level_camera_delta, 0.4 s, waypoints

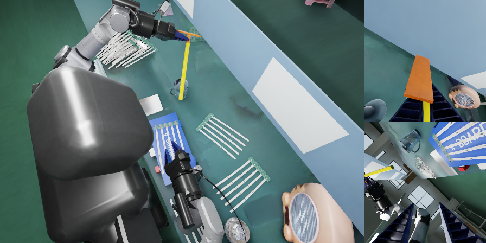R -52 727 222, -28 35 89, -55 70 -45, 49. L 20 561 656, 92 38 11, 36 -71 -60, 12. Camera 969, 0 91 42, 100 0 0

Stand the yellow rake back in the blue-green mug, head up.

R472552493467491500501 L495487542526479492488
